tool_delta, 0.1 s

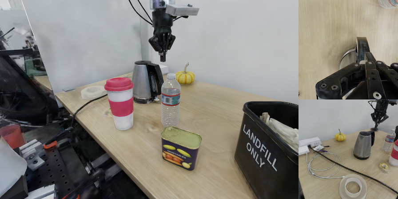R 51 119 600, 2 100 1, -73 2 -68, 0. Camera 336, -2 45 89, 100 3 0

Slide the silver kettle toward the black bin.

R481501499499500500539
